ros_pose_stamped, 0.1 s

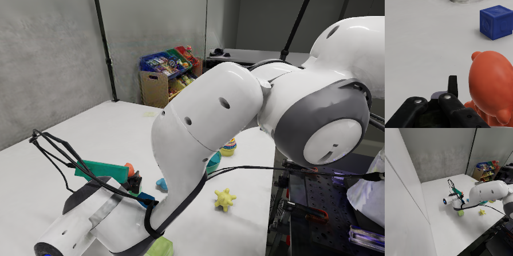R 711 94 99, 27 -91 -30, -96 -25 -11, 57. Camera 318 479 571, 33 -80 -50, -93 -38 0
pose: {position: {x: 0.7114, y: 0.0940, z: 0.0992}, orientation: {x: 0.619, y: -0.518, z: 0.492, w: 0.326}}
gripper: {position: 0.0574}

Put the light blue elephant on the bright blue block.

pose: {position: {x: 0.7116, y: 0.0944, z: 0.1027}, orientation: {x: 0.619, y: -0.515, z: 0.493, w: 0.329}}
gripper: {position: 0.0714}
